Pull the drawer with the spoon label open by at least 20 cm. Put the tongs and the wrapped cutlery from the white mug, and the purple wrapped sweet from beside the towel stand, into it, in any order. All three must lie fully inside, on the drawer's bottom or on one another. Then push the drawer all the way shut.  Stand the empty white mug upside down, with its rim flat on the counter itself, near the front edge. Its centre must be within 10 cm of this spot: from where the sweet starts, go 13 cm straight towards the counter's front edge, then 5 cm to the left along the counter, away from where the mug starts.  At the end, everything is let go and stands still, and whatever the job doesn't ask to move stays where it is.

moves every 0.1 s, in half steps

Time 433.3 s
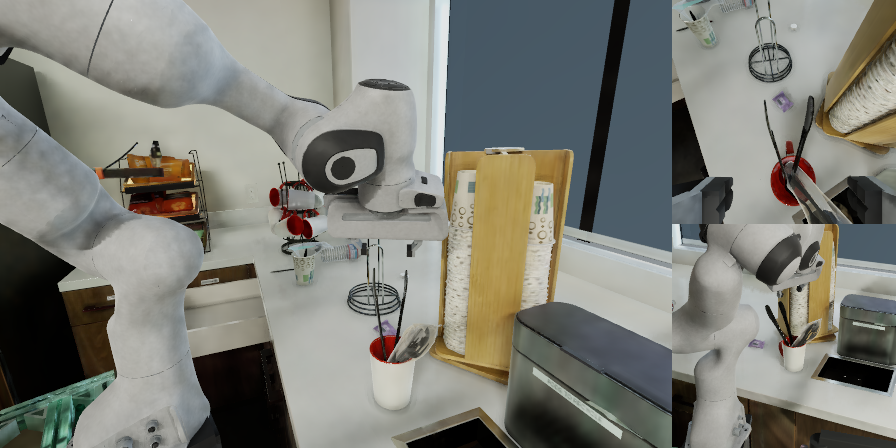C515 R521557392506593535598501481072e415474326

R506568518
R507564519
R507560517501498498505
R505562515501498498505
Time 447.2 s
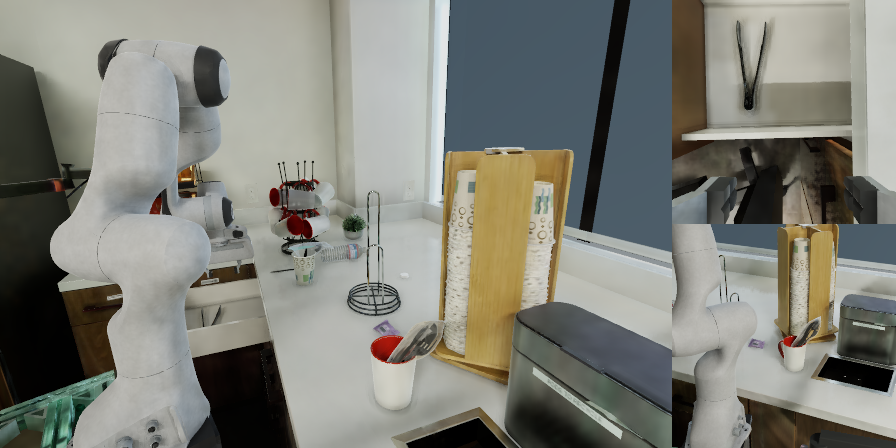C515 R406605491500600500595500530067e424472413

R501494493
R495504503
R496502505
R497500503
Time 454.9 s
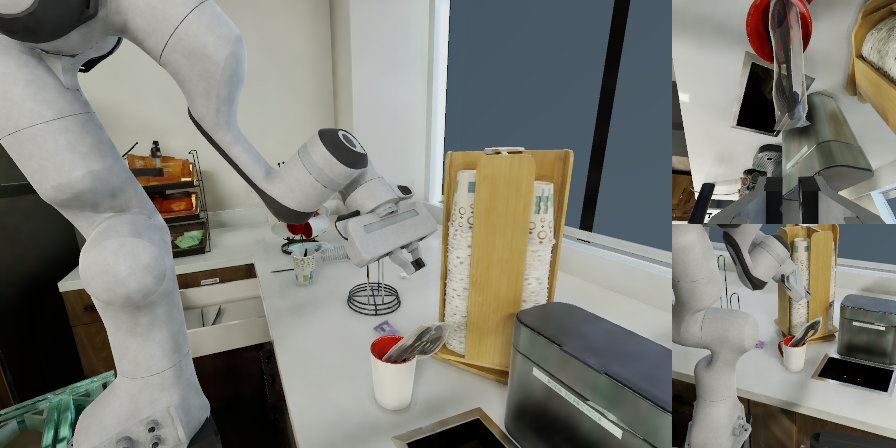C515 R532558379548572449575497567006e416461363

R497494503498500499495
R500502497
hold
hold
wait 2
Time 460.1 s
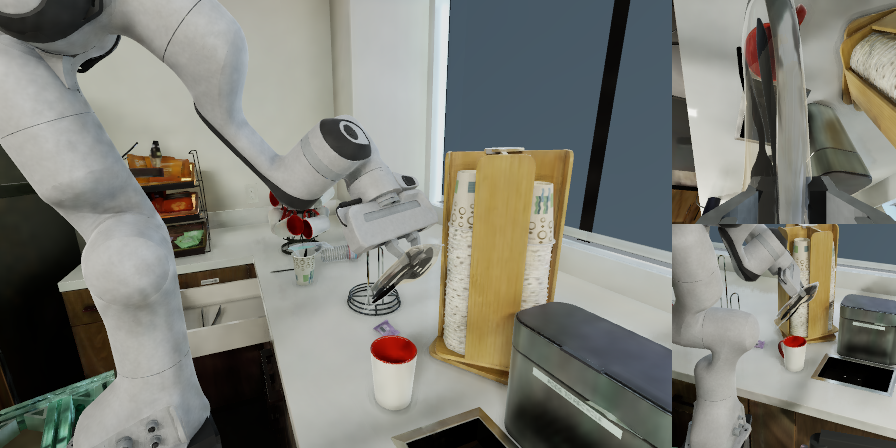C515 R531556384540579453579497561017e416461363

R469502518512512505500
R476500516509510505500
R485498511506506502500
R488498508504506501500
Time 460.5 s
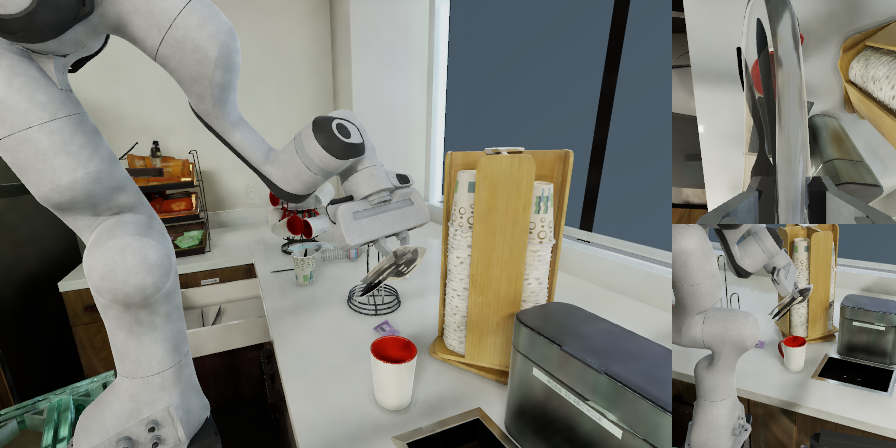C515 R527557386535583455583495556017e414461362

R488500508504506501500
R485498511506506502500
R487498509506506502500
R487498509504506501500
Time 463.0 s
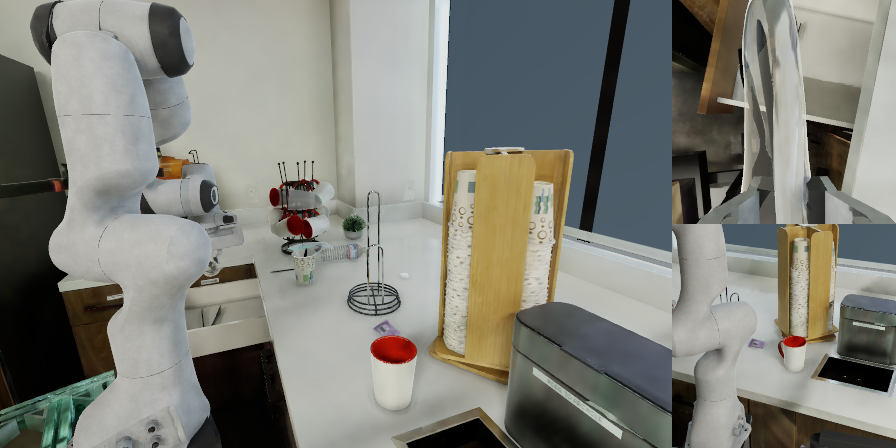C515 R404592479500600500587500550016e417463393

R513502506
R496502499
R493500499
hold
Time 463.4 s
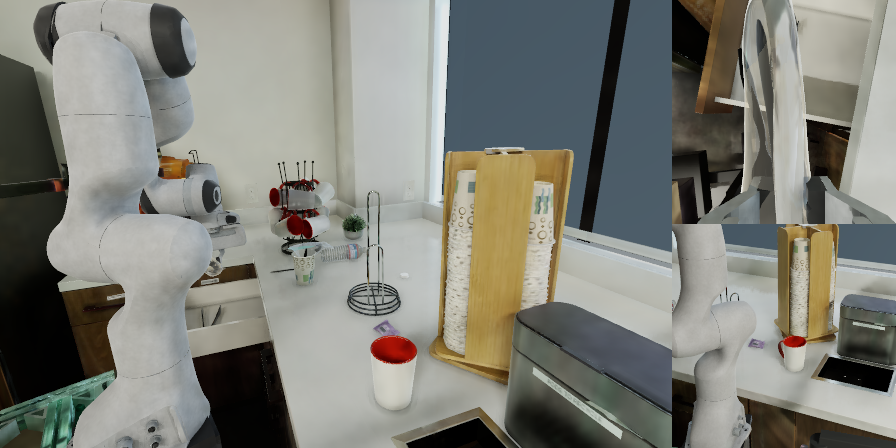C515 R405592479500600499587501549016e417463393

hold
hold
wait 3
R494520519503506500500
R490540536507512501500
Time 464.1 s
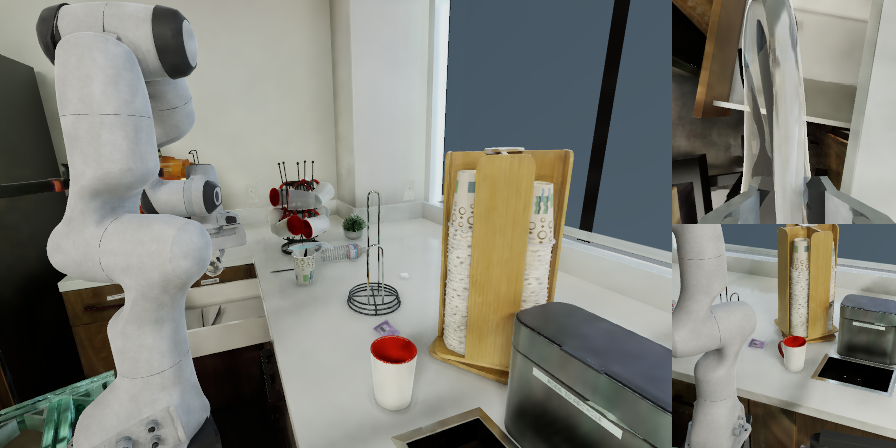C515 R404594482499600501589500547016e418464396

R487556549507514501500
R489556546504514501500
R489548546504514501500
R486548546506516500500
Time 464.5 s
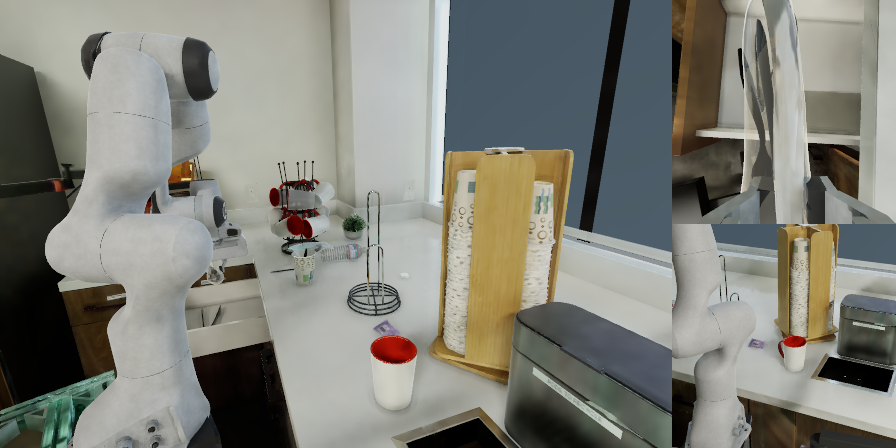C515 R401605491498600505593500536016e420471411

R488552545506516500500
R488552545506514500500
R489550546507514501500
R489552546506516500500
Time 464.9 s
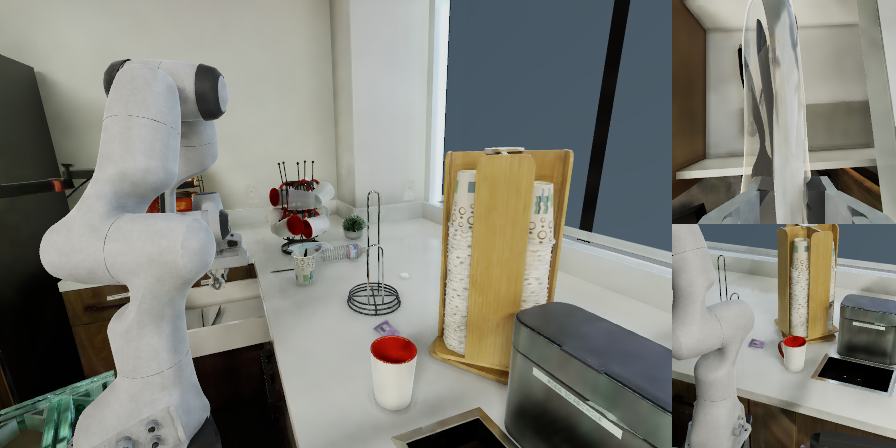C515 R399615500498600510597500525016e419479423

R488552545506516500500
R486552546506514500500
R489552546507514501500
R491552545506516500500
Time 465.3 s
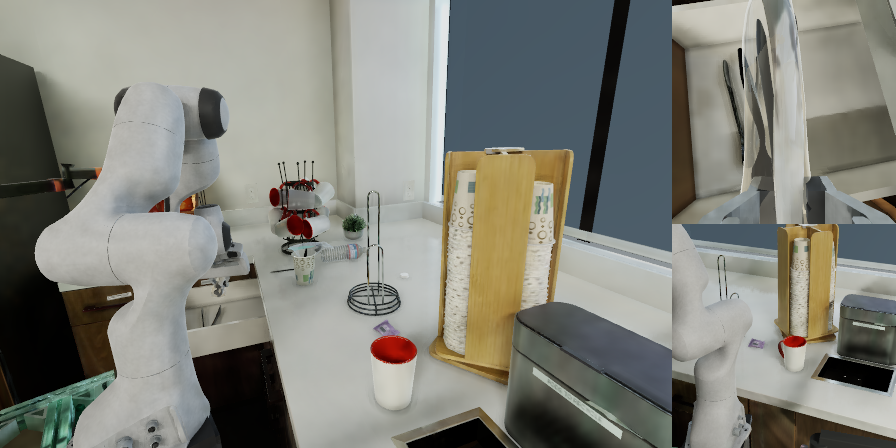C515 R396625509498599514599500513016e415489432

R489552546506516500500
R485552545504514501500
R489558541504512501500
R494562534506510500500
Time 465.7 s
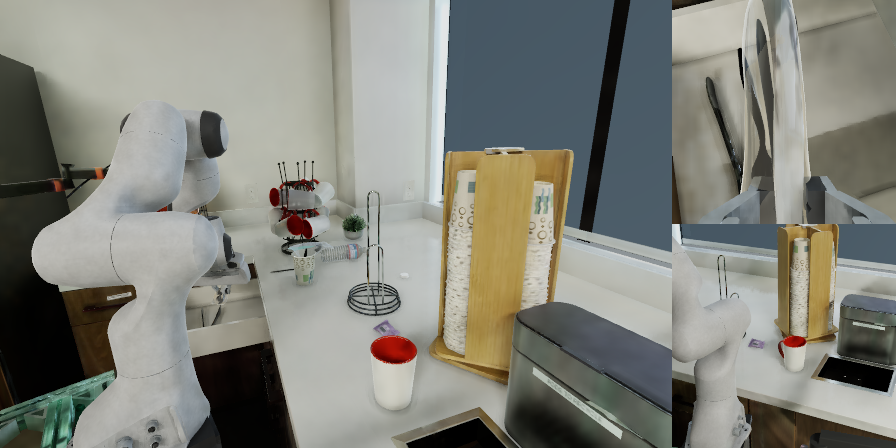C515 R394636517499598517600501503016e411500440

R495564524504508498500
R493566518
R499568510500502500500
R502568507
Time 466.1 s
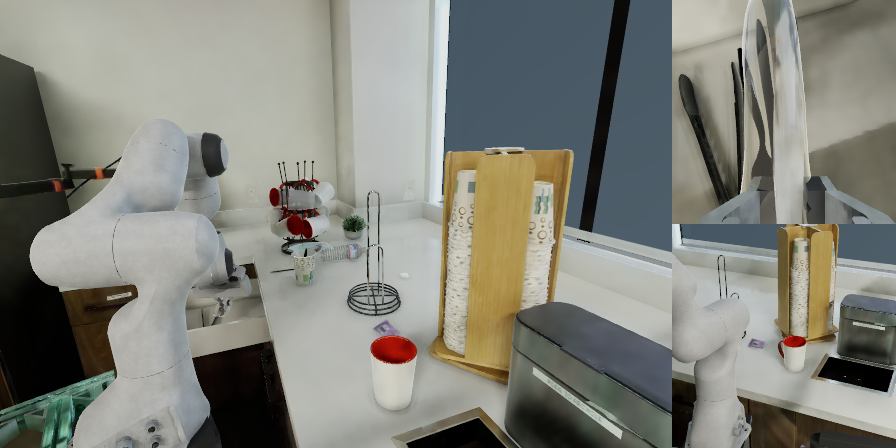C515 R393650520499598518600501500016e408512446

R502566501
R500560503
R500550506
R500542503
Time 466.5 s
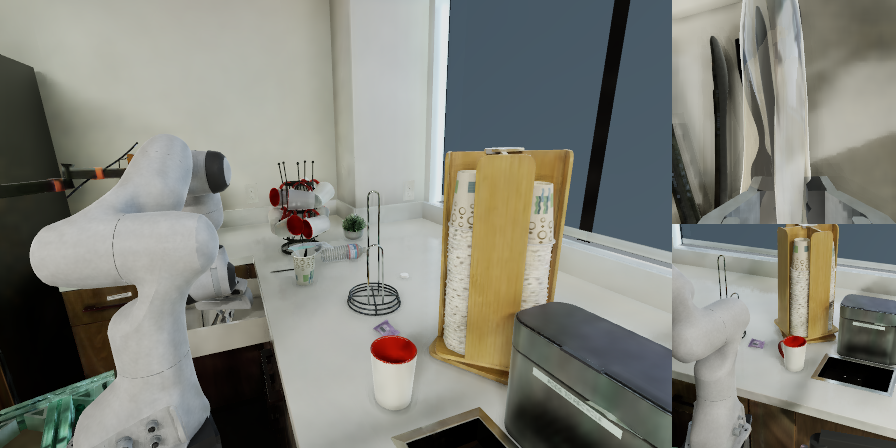C515 R393661520499598519600501500016e407521449

R500524500500500497514
R501512498500500497513
R500504500501500498535
R500504500500500500526
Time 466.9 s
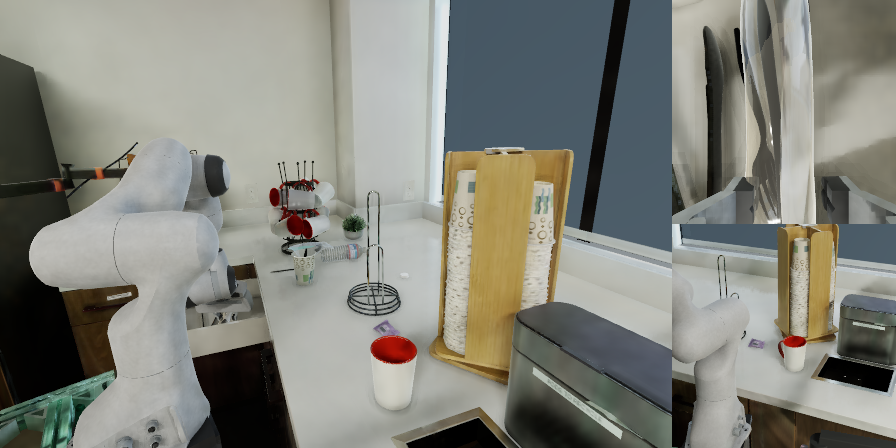C515 R393663520499598519600501500047e406522449

R503472500500500500515
R501440498
R505406488
R507398474496500499500
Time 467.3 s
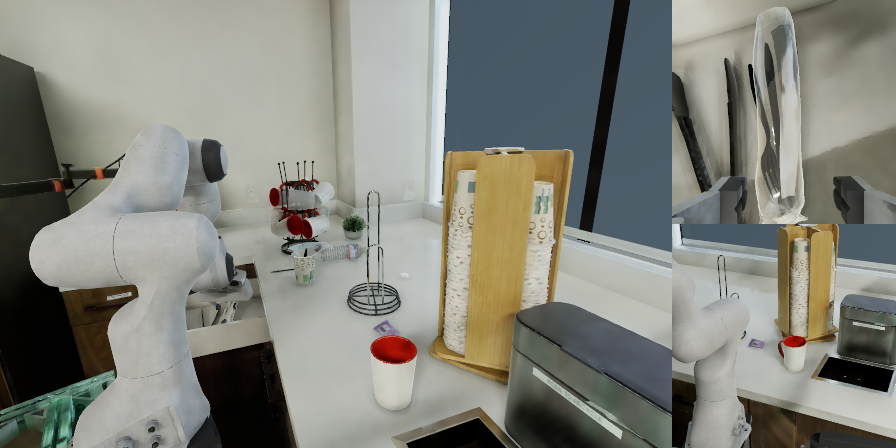C515 R393649520500598519600500499054e407512445

R518408455490500499500
R523416443487498500500
R527418438489498501507
R525416437490500502507
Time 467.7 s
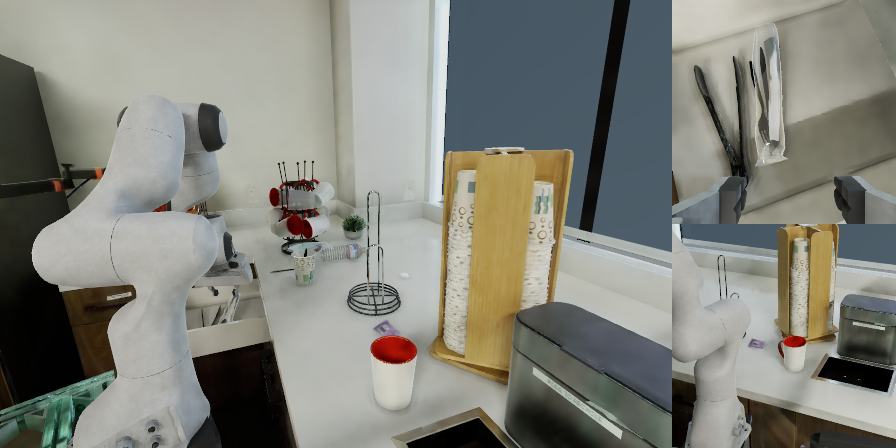C515 R398631509500599512600500500057e413493435

R524418436489500501509
R524416439489500501506
R524418442489500501507
R523418440489498501505
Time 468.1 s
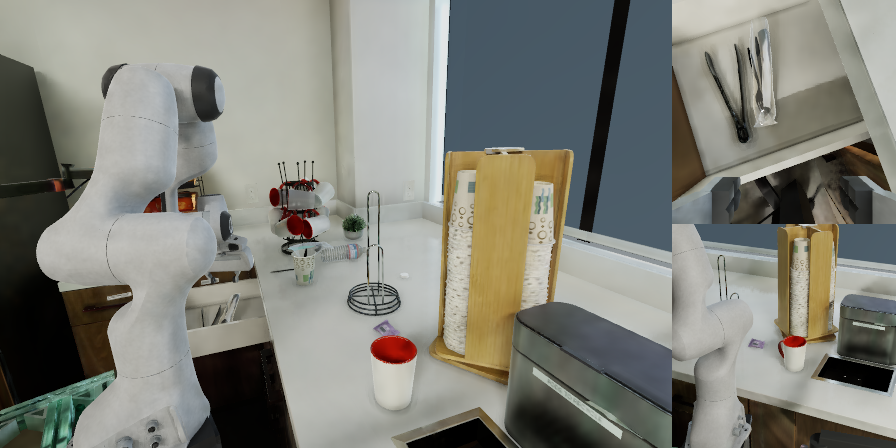C515 R403614497500600504600500499063e417478421

R520432449490498499506
R515444458493500499505
R507474477
R501494493
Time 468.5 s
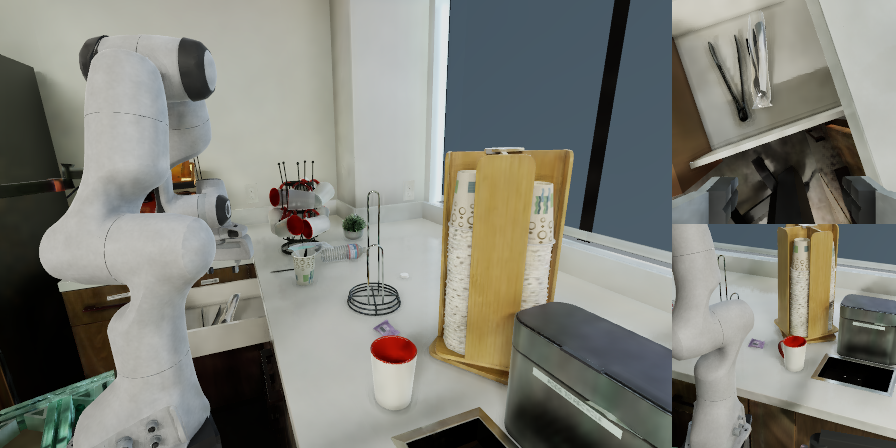C515 R406604491500600500600500500066e419470410

R498506499
R499504502
hold
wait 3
R507500501e503500500
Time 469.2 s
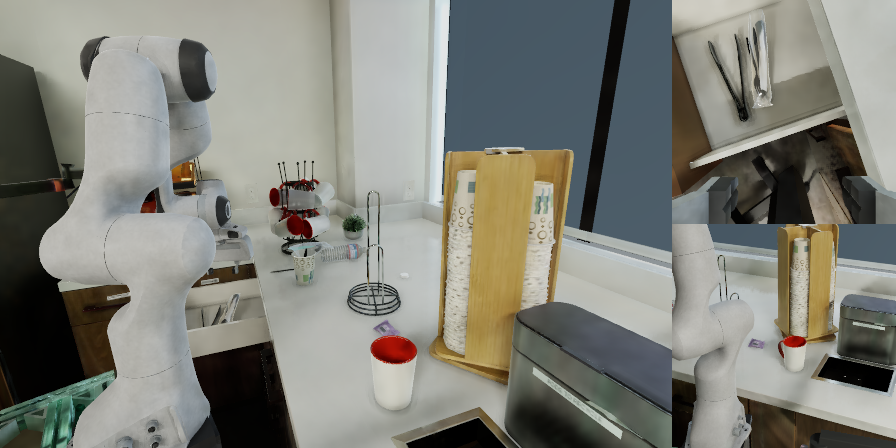C515 R406604491500600500600500500066e419471411

R525496498500498500500e507498495
R551490496500494500500e513494488
R577484490500492497500e517488478
R598478484500492497500e521486470
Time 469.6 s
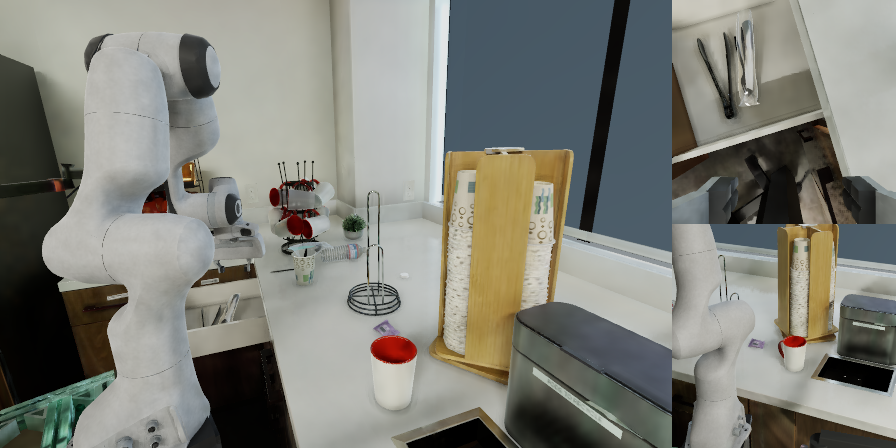C515 R418603490501600500600499504066e422469408

R613476476498490496500e522484466
R625474465497488497500e523484461
R630472454497486497500e521482455
R633470443498486499500e519482450
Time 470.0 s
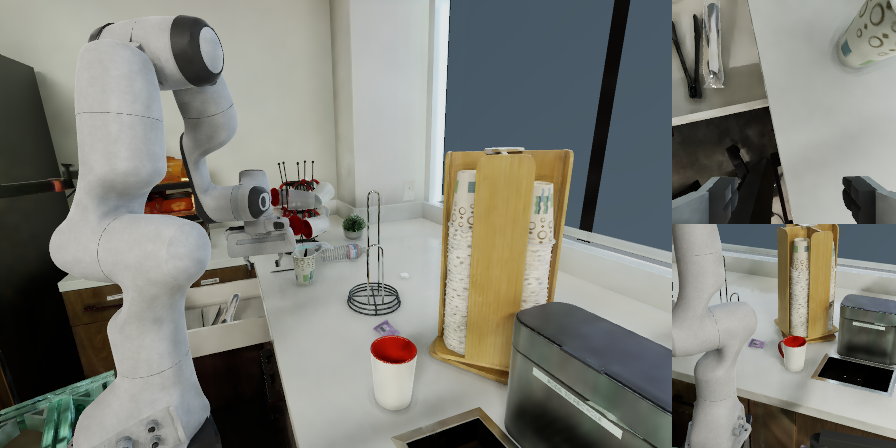C515 R445597483503600499599497513066e427466400

R633468432498486499500e516482445
R629468421499486502500e511484444
R618470412499486502500e506484444
R608472406499486502500e500486445
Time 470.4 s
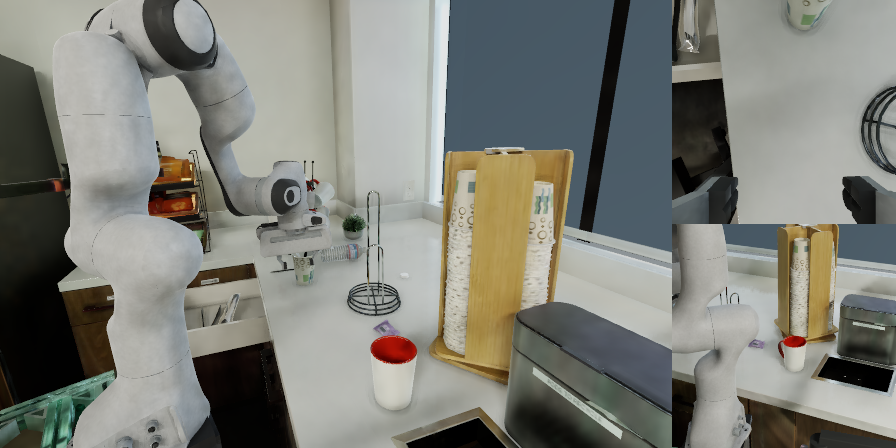C515 R472591466503600498597497524066e429463389

R596474404499484502500e497488445
R584476403500484503500e495490448
R571478405502488504500e492492451
R557482409502488504500e488494455
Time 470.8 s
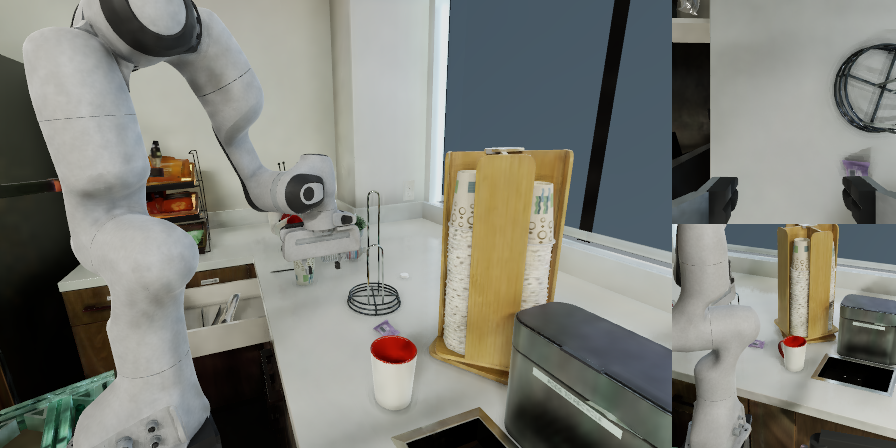C515 R490587446502600498594499534066e429461379

R545484417502488504500e486494461
R532488430503490503500e486496467
R521490445502492501500e487498473
R514492459e489498480
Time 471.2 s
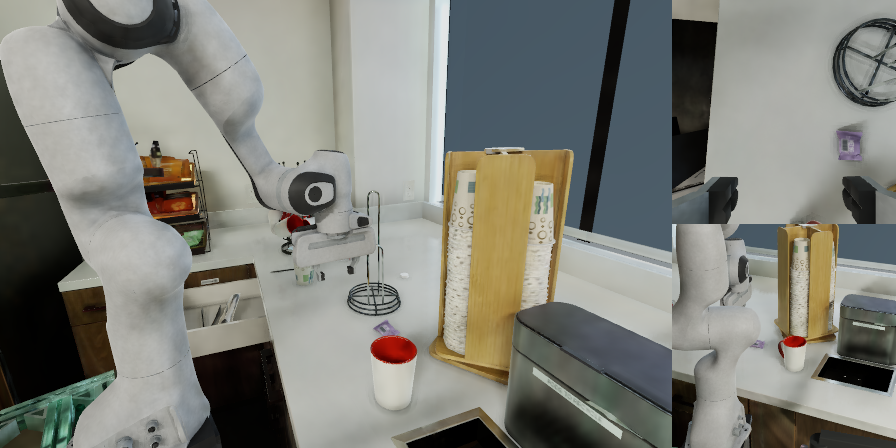C515 R497584432500600500592500540066e426461373

R508494475502498501500e494500489
R501498490e497500495
R496500499
R496500502
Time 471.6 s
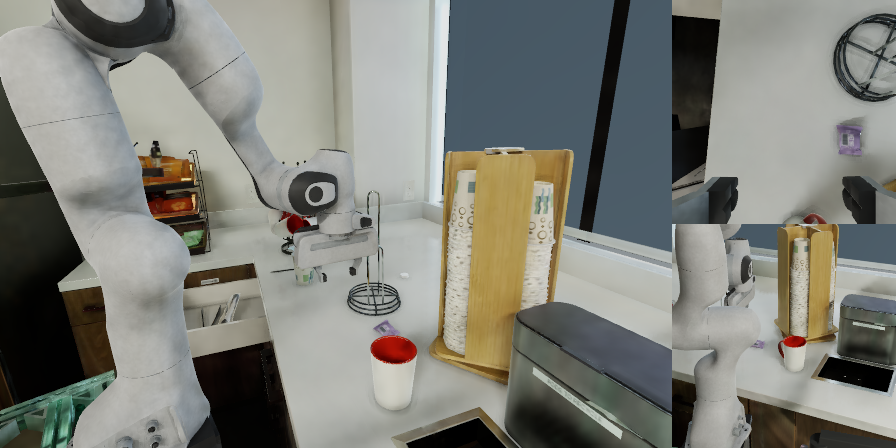C515 R498584430500600500591500541066e427461373

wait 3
R518518507
R538536514
R554550520
R555548521
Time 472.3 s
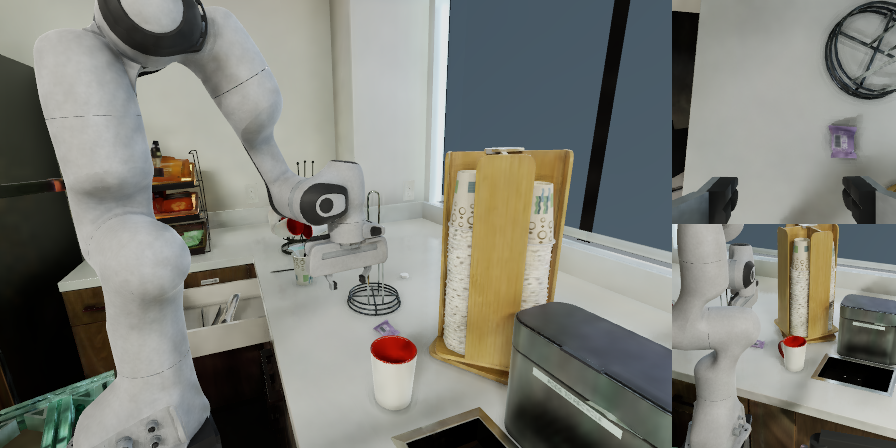C515 R505591433500600500592500540066e435463381

R553542522
R551544520499502502500
R551548520
R551546520
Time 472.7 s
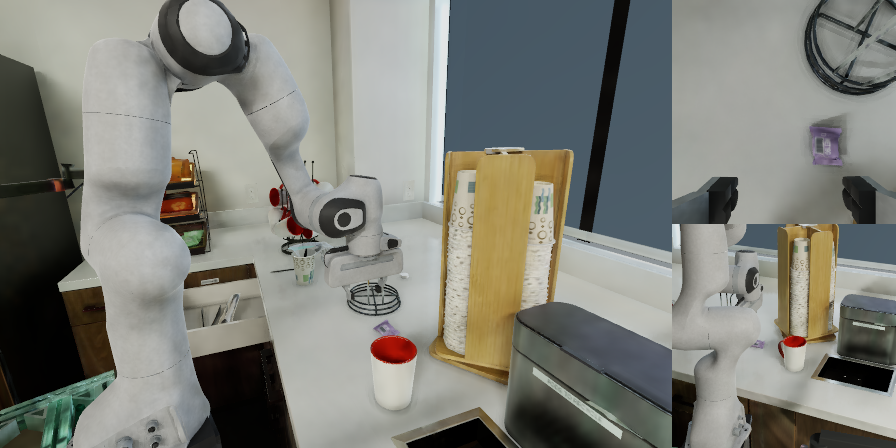C515 R515600437499600499592501539066e445468392

R532526512
R526522509
R525522511
R534530513
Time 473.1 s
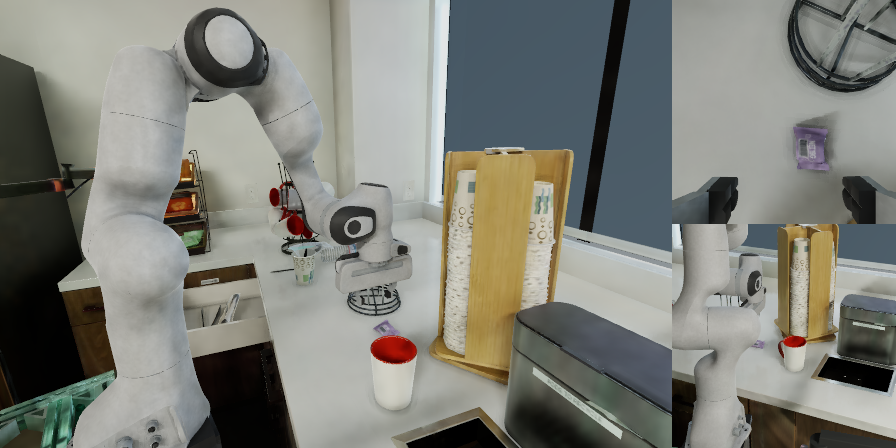C515 R521605439499600500592501539066e451471397

R523524510
R515514507
R513510506
R516516506500502500500
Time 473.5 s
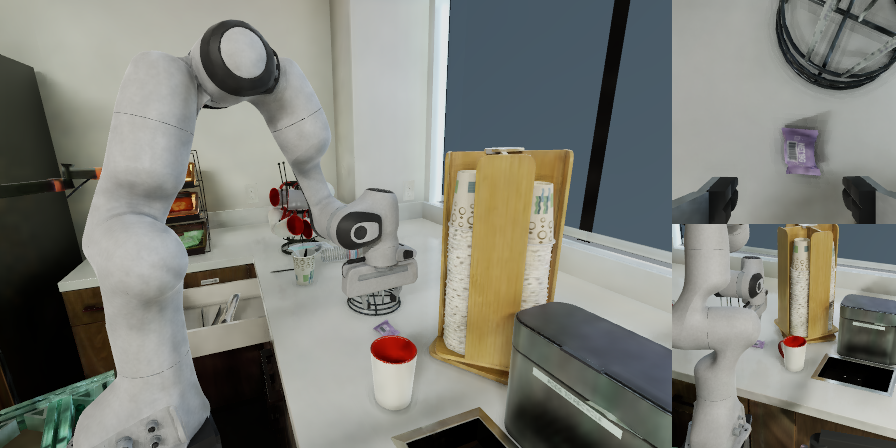C515 R525608440499600500592501539066e454474400

R515516507
R510512506
R510510506
R513512503
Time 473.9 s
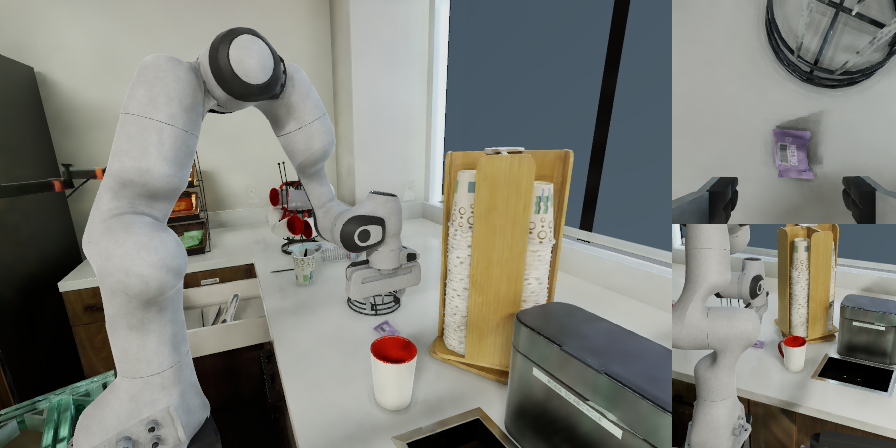C515 R527610441500600499592500538066e457476402

R510512504
R506508502
R503502503
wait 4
R502524501500496500500
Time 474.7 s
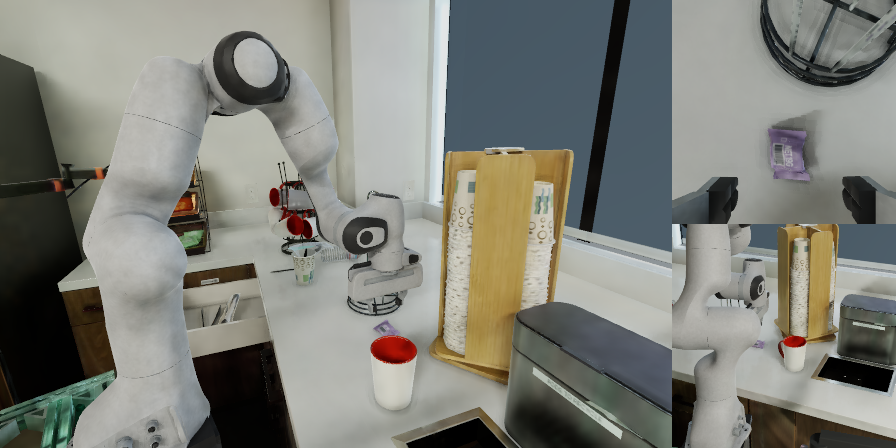C515 R528612441500600500592501539066e458478403

R504546501500490500500
R504558501500494500500
R504546501
R503530503
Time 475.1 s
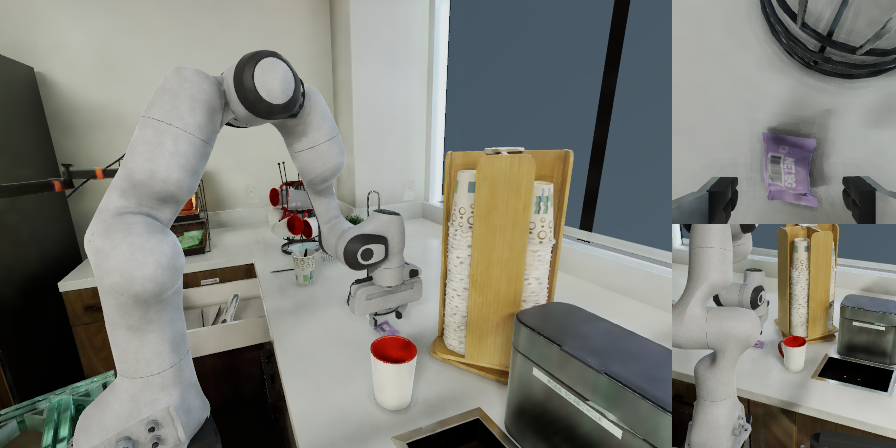C515 R528622441499600499591501542066e463483406

R502524501
R501524498
R502518501
R502510501
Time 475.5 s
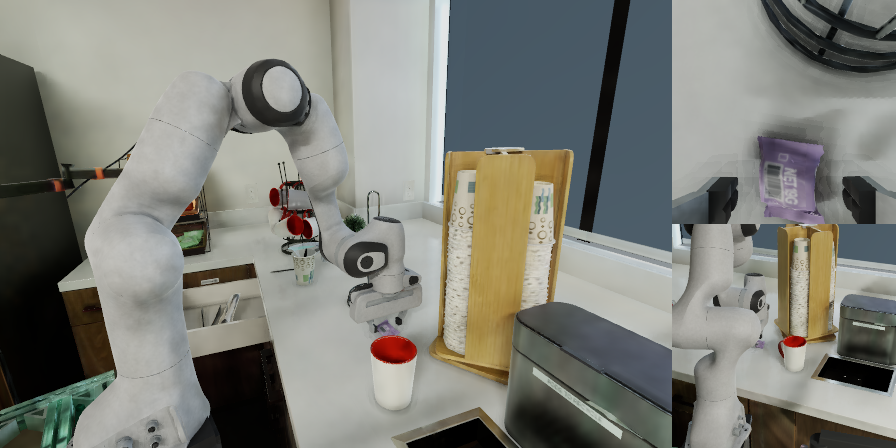C515 R528626441499600499591501542066e466486408

R502510501
R500514500
R502516501
R502514501
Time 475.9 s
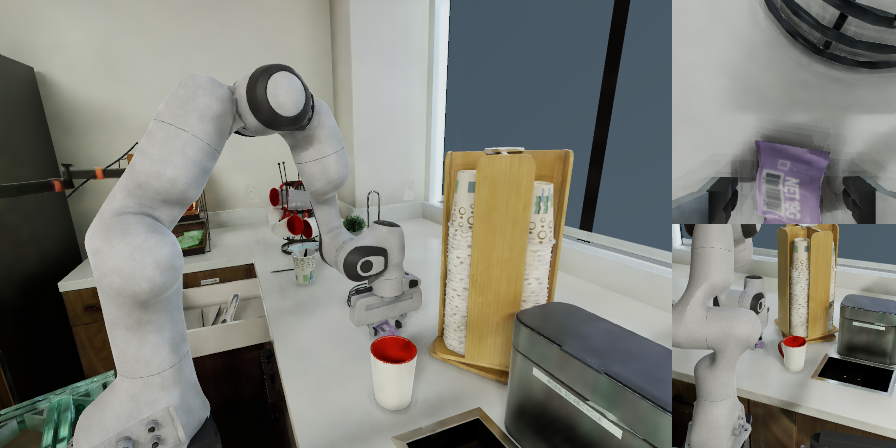C515 R528629441499600499591501542066e467487408

R502506501501500498495
R500502500501500498495
R500500500500500500494
R498500499500500500494
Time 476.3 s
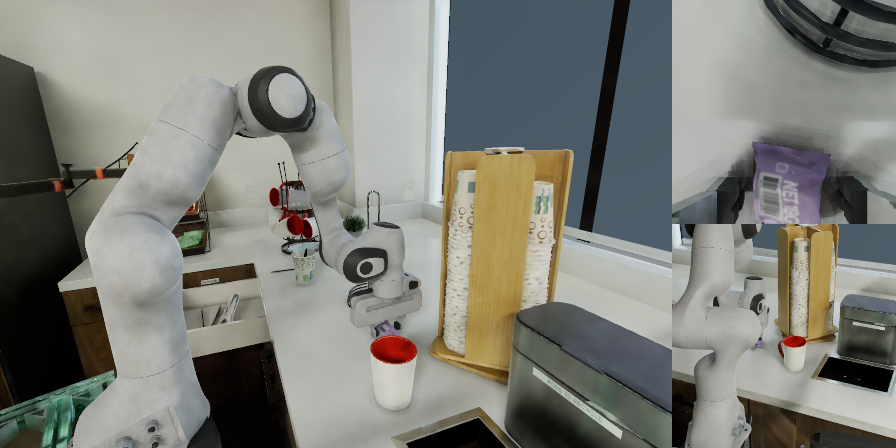C515 R528629441500600500591500542055e467488408

R500500500500500500494
R500500500500500500494
R500500500500500500494
R500500500500500500494
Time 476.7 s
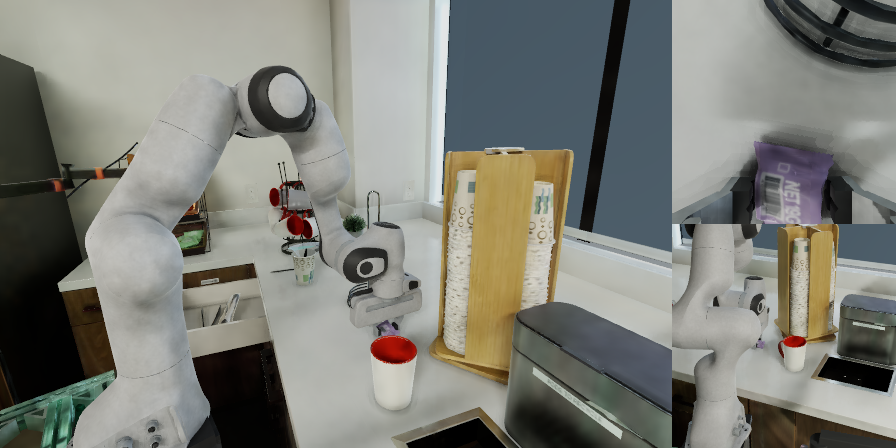C515 R528629441500600500591500542042e467488408

R500500500500500500494
R500500500500500500495
R500500500500500500495
R500500500500500500507
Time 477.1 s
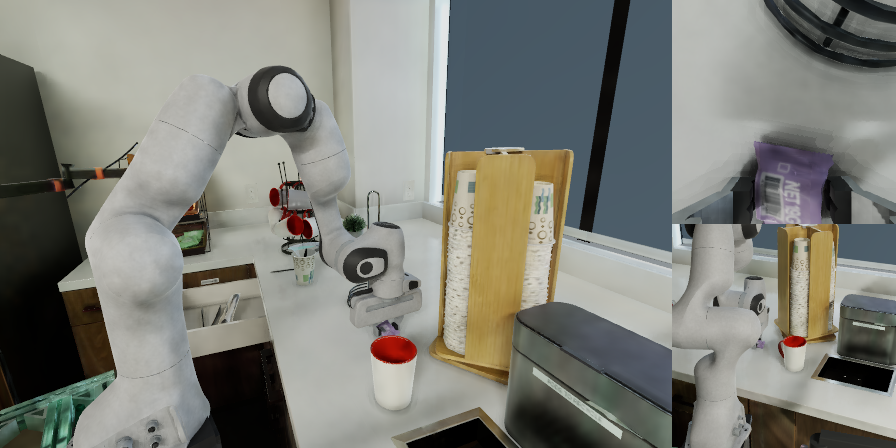C515 R528629441500600500591500542042e467488408

hold
hold
hold
R498464499
R496428499500498500500
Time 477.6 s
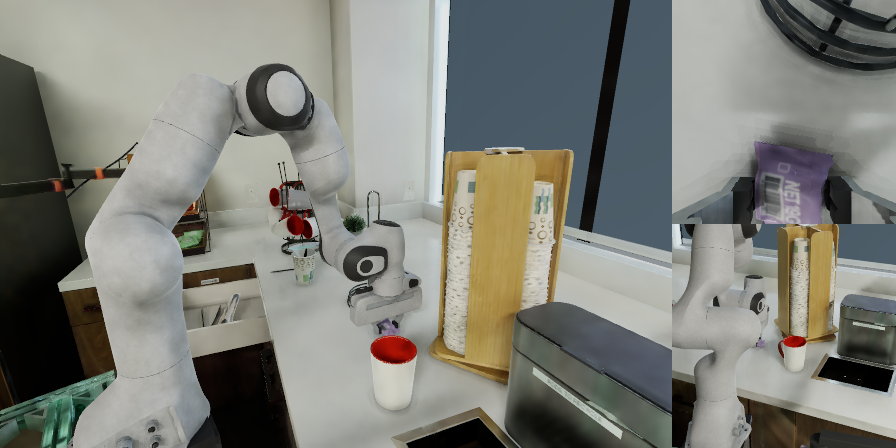C515 R528625441500600500591500542042e465486407

R478406494499492502500
R465412491499488502500
R454438489498486499500
R452448488498484499500
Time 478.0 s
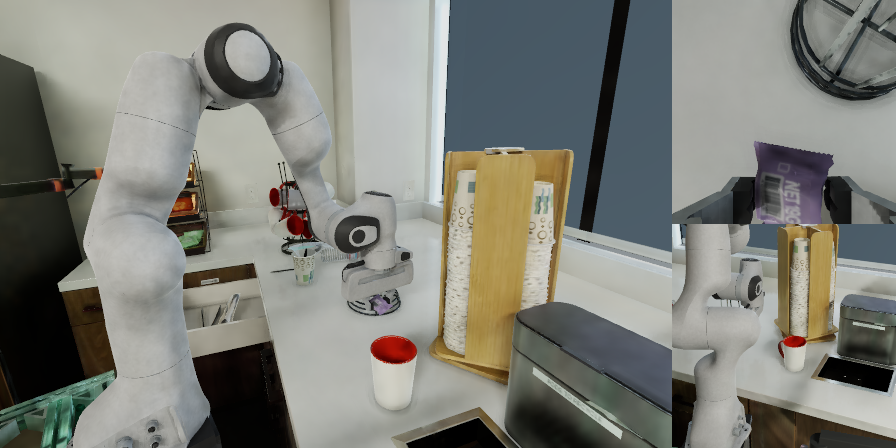C515 R522609440500600500586500550042e454474399

R445458487498480499500
R444460489500478500500
R441462486500478500500
R440464487499480502500
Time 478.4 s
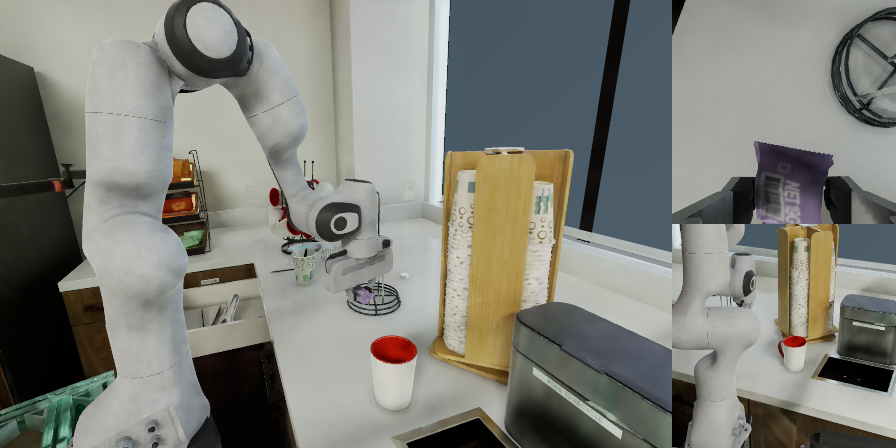C515 R510601438500600500577500564042e444467391

R440464487500480500500
R438464489500478500500
R437464488500478500500
R438464486498478499500
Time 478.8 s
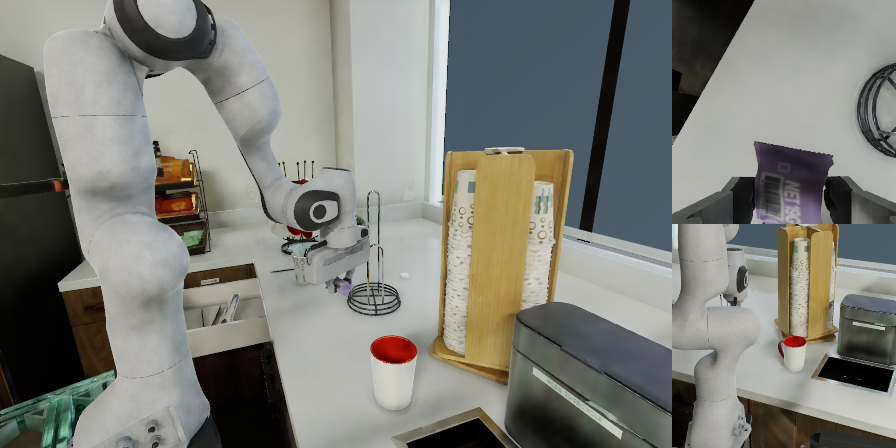C515 R497593436500600500566500575042e433462382

R447466488498480499500
R455474491500484500500
R464480493500488500500
R477488496500494500500
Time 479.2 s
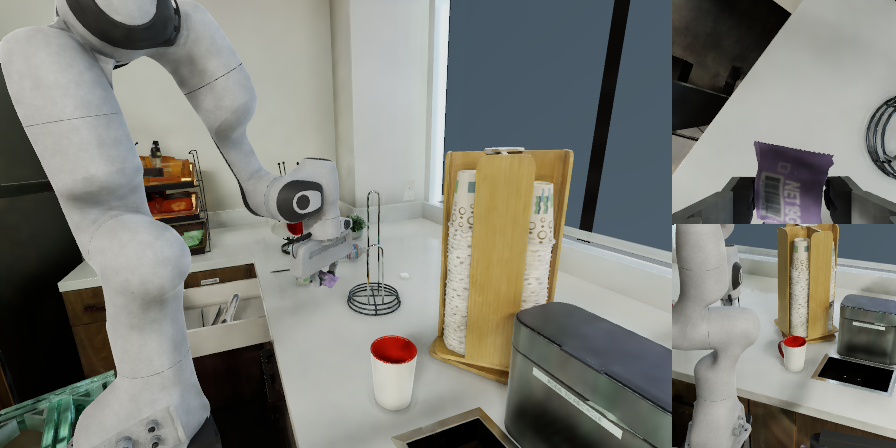C515 R489588435500600500557500582042e424460374

R467480492499490502500
R454472492499482502500
R463478494500488500500
R485492495
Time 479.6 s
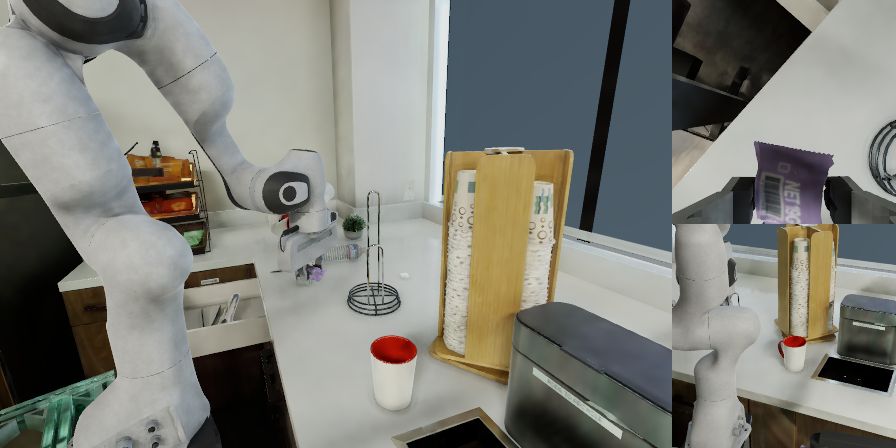C515 R482584434500600500550500587042e418460367

R504506498
R504502501
hold
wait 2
R499504507497498497500e503500508
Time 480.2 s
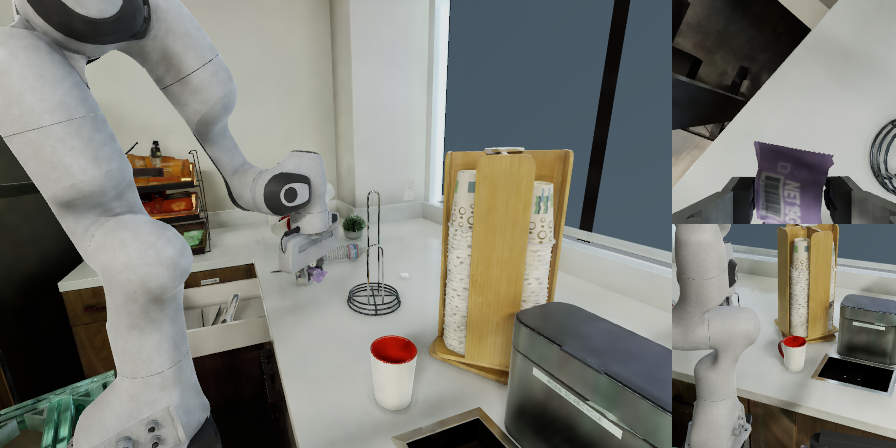C515 R482584434500600500550500587042e419460369

R489512531491494495500e515500529
R475528566485486493500e531502562
R452546601484480491500e545506592
R423564626487474491500e552516608
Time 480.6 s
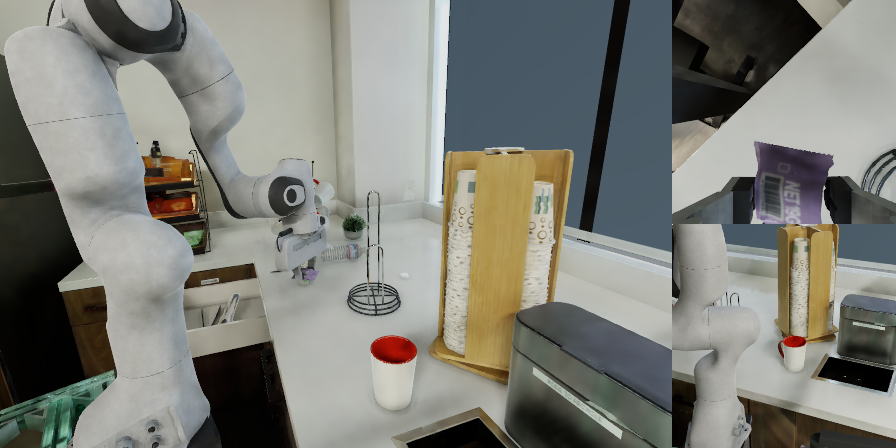C515 R474591449506599490538507592042e425462381

R384574638490470494500e555526614
R344578640497470500500e555538614
R311572636505470507500e552546608
R289558622509474513500e548552597
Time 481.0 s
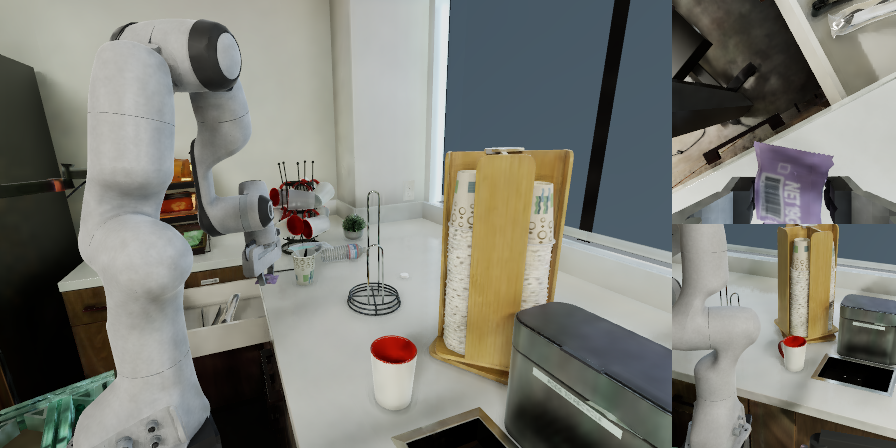C515 R438607477506599491515508599042e435469403

R287538596511480518500e542552583
R310514573511484520500e534548564
R352500549510490519500e527538545
R416496527507496514500e519524524
